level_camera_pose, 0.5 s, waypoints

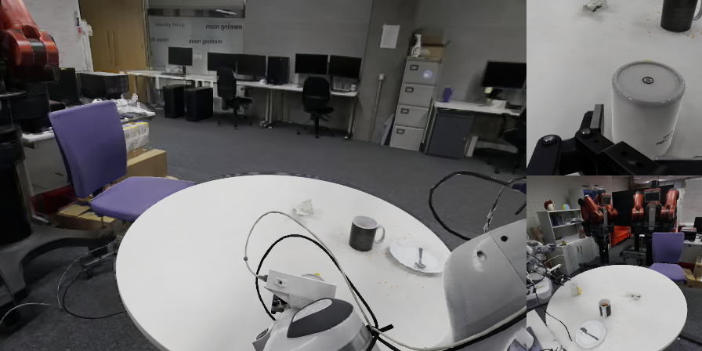R 136 562 613, 25 33 91, 96 1 -27, 88. Camera 676, 2 38 92, 100 -5 0
R534640403525533591596501473088

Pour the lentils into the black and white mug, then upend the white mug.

R534640402526535590596500473088
